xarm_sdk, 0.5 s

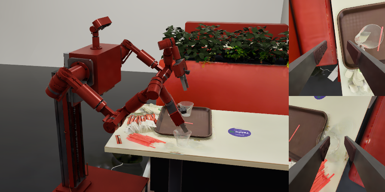R 579 -228 118, 35 40 -85, 49 -85 -20, 32. L 458 308 141, 32 1 -95, 2 -100 0, 47. Camera 902 -1677 818, -32 88 -34, 94 34 0
right.set_servo_cartesian([578.6, -228.0, 118.2, -167.0, -29.6, 23.8])
right.set_gripper_position(294)
left.set_servo_cartesian([458.4, 308.4, 141.2, -180.0, -18.7, 1.1])
left.set_gripper_position(421)

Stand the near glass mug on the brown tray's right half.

right.set_servo_cartesian([584.9, -220.8, 94.0, -167.5, -29.4, 29.8])
right.set_gripper_position(284)
left.set_servo_cartesian([457.3, 309.6, 143.2, -180.3, -18.4, 0.8])
left.set_gripper_position(410)
